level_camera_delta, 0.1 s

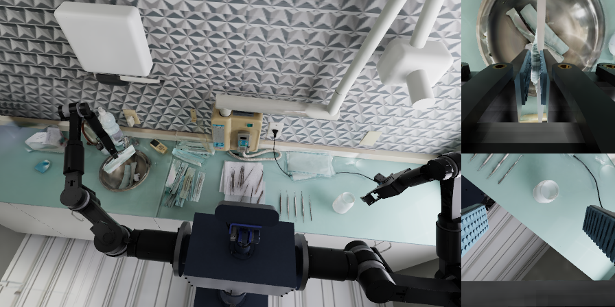R 566 895 435, 3 96 27, 80 -19 57, 84. L -589 1133 753, 0 100 1, -69 -1 73, 9. Camera 1298, 2 83 56, 100 -2 0

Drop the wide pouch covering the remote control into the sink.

R500500500500500500500 L497498500500501500498
